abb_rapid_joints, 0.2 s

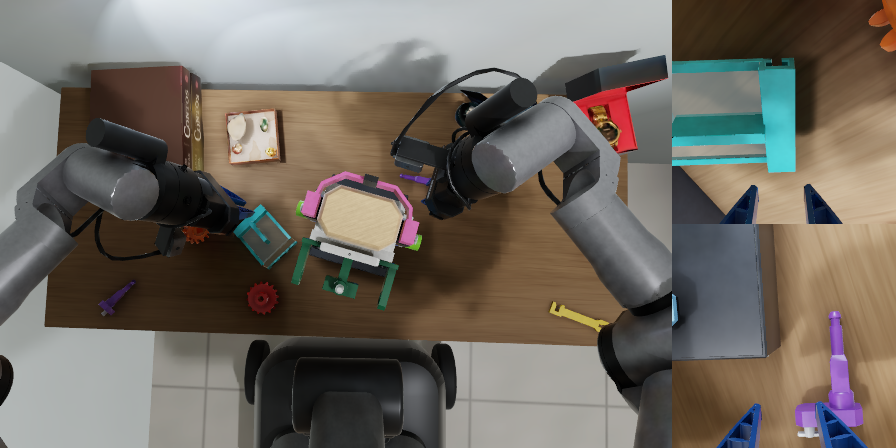R joints -52 -39 45 -73 -71 80 -127, 398 -128 59, -9 28 -96, 94 -29 -17, 28. L joints -49 60 -62 -82 98 58 -67, 371 194 53, -6 -40 -91, 68 66 -33, 23. Camera 292 5 858, 6 4 -100, 1 -100 -4
T_ROB_R: MoveAbsJ [-51.8,-39.1,44.6,-73.2,-71.3,79.6,-127.2], vmax, fine, tool0;
T_ROB_R: g_MoveTo 28.4;
T_ROB_L: MoveAbsJ [-49.2,59.5,-61.6,-81.8,98.1,57.8,-67.5], vmax, fine, tool0;
T_ROB_L: g_MoveTo 22.7;

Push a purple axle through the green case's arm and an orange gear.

T_ROB_R: MoveAbsJ [-52.7,-38.5,45.8,-73.5,-69.1,79.3,-126.6], vmax, fine, tool0;
T_ROB_R: g_MoveTo 29.0;
T_ROB_L: g_MoveTo 22.6;
